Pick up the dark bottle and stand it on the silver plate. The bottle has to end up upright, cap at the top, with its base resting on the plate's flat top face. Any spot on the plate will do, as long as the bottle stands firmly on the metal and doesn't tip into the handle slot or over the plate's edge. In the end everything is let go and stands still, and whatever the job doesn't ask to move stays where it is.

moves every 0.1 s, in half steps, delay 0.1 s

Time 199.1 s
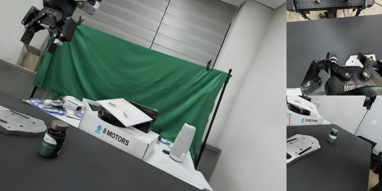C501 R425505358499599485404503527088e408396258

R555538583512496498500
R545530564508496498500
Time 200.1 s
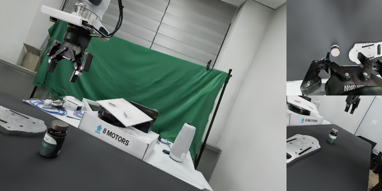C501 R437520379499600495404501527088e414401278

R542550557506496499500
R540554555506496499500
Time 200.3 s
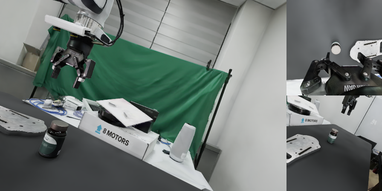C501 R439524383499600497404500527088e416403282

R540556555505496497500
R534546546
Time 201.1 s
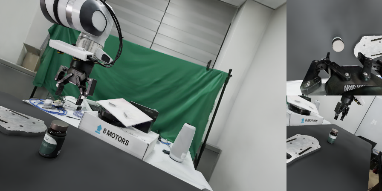C501 R443537391500600499404500527088e420410293

R519514515
R519514513
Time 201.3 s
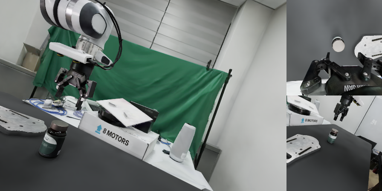C501 R443539392500600499404500527088e420410294

R519516513
R519516513
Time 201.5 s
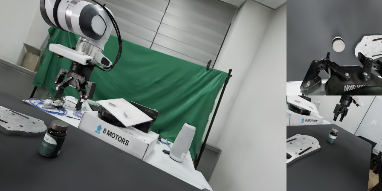C501 R443540392500600499404500527088e420411295

R518512511
R518506511
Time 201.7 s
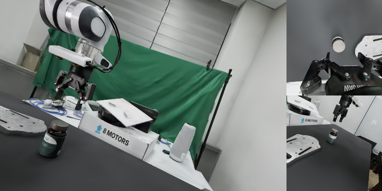C501 R443541392500600499404500527088e420411296

R516502509
R516498509
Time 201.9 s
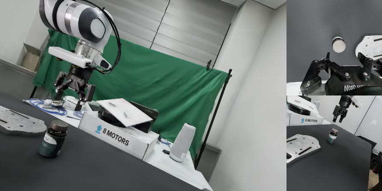C501 R444542392500600499404500527088e420412296

R516498509
R516498509
R514498507
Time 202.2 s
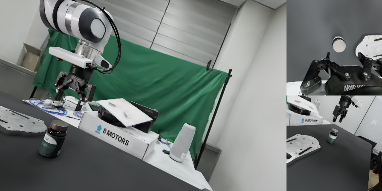C501 R444541393500600499404501527088e421412296

R509500506
R505502503
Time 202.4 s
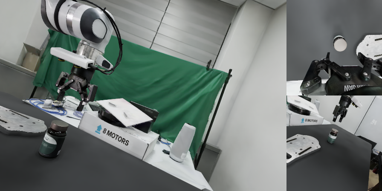C501 R445541393501600500403501526088e421412296

hold
hold
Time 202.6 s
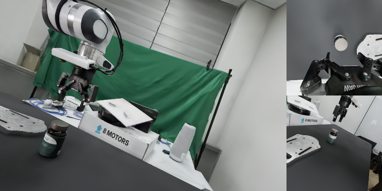C501 R446541394501600500403501526088e421412296

hold
hold
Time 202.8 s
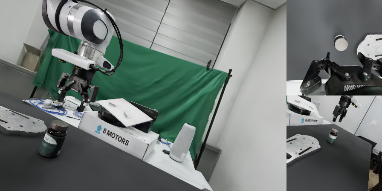C501 R446542394501600500403501526088e421412297

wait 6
R499516494
R498536488
R497564482
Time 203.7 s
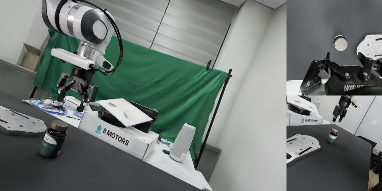C501 R446542394501600500403501525088e421413297

R496586478
R498574480
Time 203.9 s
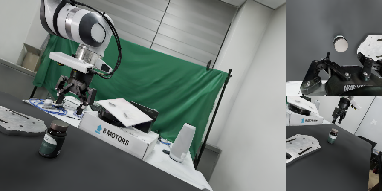C501 R446546393501600500403501525088e422414298

R499570484
R500560490
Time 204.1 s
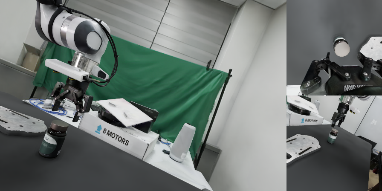C501 R445552392501600500403501525088e423416301

R500552492
R500546492
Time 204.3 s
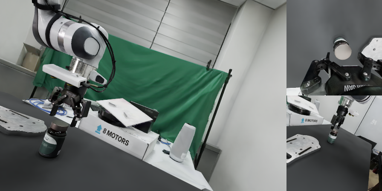C501 R445556392500600500403500525088e423418302

R501540494
R501532494
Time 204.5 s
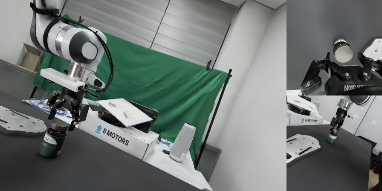C501 R445560391500600500403500525088e424419304

R503526495
R503524495
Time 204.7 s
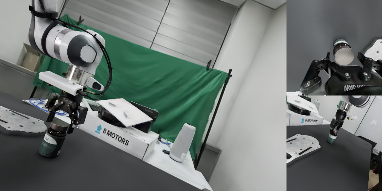C501 R445562391500600500403500525088e424420305

R504522497
R504518497
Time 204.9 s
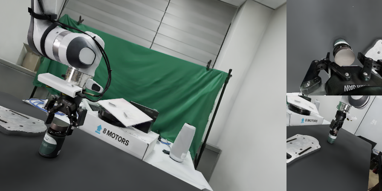C501 R445564391500600500403500525088e424421306

R504516497
R504516499
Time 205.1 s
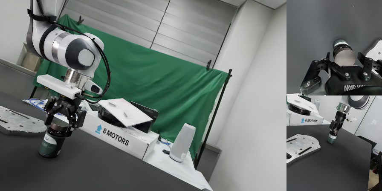C501 R445565391500600500403500525088e424421306

R504512499
R504510499
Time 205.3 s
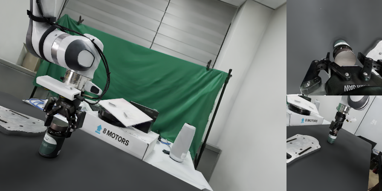C501 R445566391500600500403500525088e424422306

R504506499
R504504501
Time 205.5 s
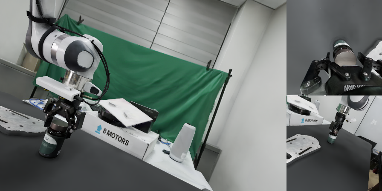C501 R445566391500600500403500525088e425422307

R504504501
R504504501
R504504499500502500460
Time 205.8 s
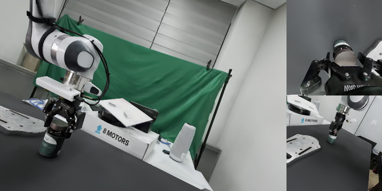C501 R445566391500600500403500525088e425422307

R504504499500502500460
R504502499500502500460
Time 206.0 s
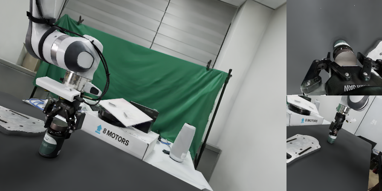C501 R445567391500600500403500525080e425422307

R504500499500502500460
R502500500500502500460
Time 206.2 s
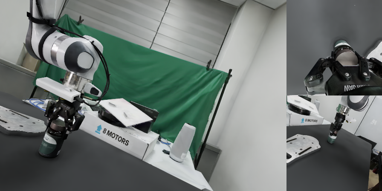C501 R445567391500600500403500525064e425422307

R500494498500502500460
R500494498500502500460
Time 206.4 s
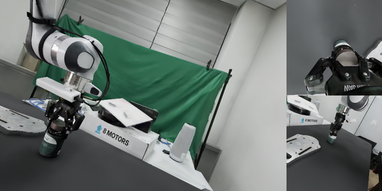C501 R445567391500600500403500525063e425422307

R500494498500502500460
R500494498
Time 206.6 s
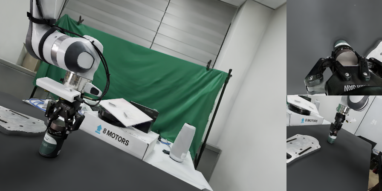C501 R445567391500600500403500525063e425422307

R500494498
R500494498
R500494498
R500494498
R500494498
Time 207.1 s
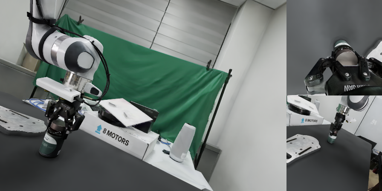C501 R445567391500600500403500526063e425422307

R500494498
R500494498
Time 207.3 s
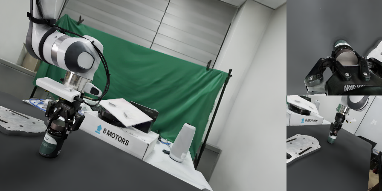C501 R445567391500600500403500526063e425422307

R500494498
R500494498
R498494498
R498496498
R497496496
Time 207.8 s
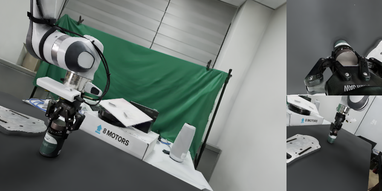C501 R445566391500600500403500526063e425422307

R497498496
R497500495
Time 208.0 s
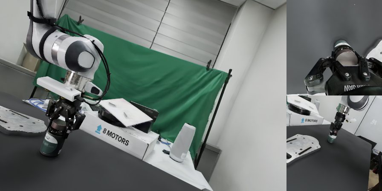C501 R445566391500600500403500526063e425422307

R497500495
R497500495
R497500496
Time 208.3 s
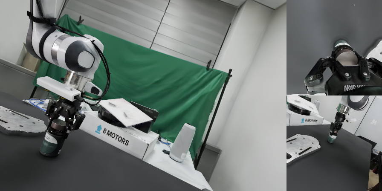C501 R445566391500600500403500526063e425422307

hold
hold
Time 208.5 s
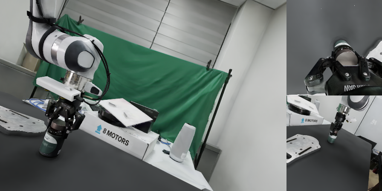C501 R445566390500600500403500526063e425422307

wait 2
R500482500
R500462500
R493432504
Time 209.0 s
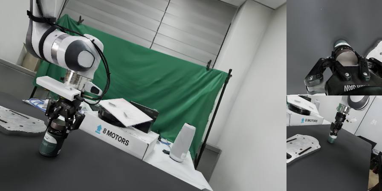C501 R445565390500600500403500526063e424421306

R487406507
R455396521
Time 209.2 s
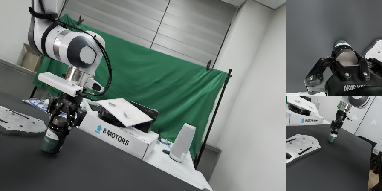C501 R445561391501600500403501526063e424419304

R425396535
R405428545
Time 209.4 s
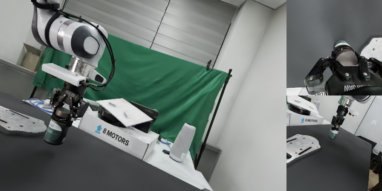C501 R443553392501600500403501526063e422416301

R400458550
R407486555
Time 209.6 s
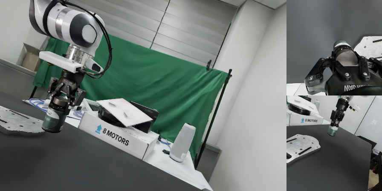C501 R436546394501600500403501526063e419414299

R441502544
R446508547
